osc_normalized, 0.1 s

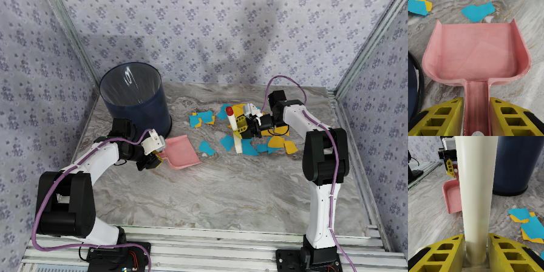R 422 -70 131, -11 95 -29, 99 11 -1, 23. L 318 215 79, 30 -55 -78, -88 -48 0, 25. Camera -105 16 884, 55 3 -84, 5 -100 -1

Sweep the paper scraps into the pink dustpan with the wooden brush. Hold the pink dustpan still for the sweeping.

[0.003, -0.001, -0.006, 0.000, 0.000, 0.000, 1.00, -0.001, 0.001, -0.005, 0.000, 0.000, 0.000, 1.00]
